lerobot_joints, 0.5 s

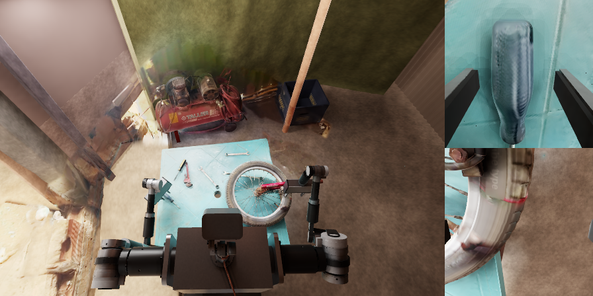R joints 121 -74 -84 -104 17 137 -2, 395 -418 127, -1 1 -100, 1 -100 -1, 82. L joints -93 -99 101 -117 2 111 -60, 440 341 30, 16 -14 -98, 75 -63 22, 46. Camera -130 6 1438, 55 -1 -84, -1 -100 0
{"right_j1.pos": 120.9, "right_j2.pos": -73.6, "right_j3.pos": -84.3, "right_j4.pos": -104.2, "right_j5.pos": 16.6, "right_j6.pos": 136.7, "right_j7.pos": -1.8, "right_grip.pos": 100, "left_j1.pos": -93.0, "left_j2.pos": -99.2, "left_j3.pos": 100.8, "left_j4.pos": -117.1, "left_j5.pos": 2.5, "left_j6.pos": 110.9, "left_j7.pos": -59.7, "left_grip.pos": 56}

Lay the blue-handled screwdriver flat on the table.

{"right_j1.pos": 120.7, "right_j2.pos": -73.0, "right_j3.pos": -84.8, "right_j4.pos": -104.4, "right_j5.pos": 17.8, "right_j6.pos": 136.6, "right_j7.pos": -0.9, "right_grip.pos": 100, "left_j1.pos": -92.0, "left_j2.pos": -97.3, "left_j3.pos": 102.4, "left_j4.pos": -115.9, "left_j5.pos": 1.2, "left_j6.pos": 108.6, "left_j7.pos": -61.6, "left_grip.pos": 1}
